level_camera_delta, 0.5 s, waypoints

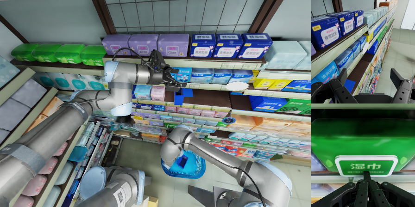R 63 1272 483, 14 64 75, 98 0 -19, 0. L 84 383 384, 89 41 23, 25 0 -97, 87. Camera 765, -8 83 55, 100 10 0

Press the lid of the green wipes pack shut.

R503503509500500500525 L500500500500500500501
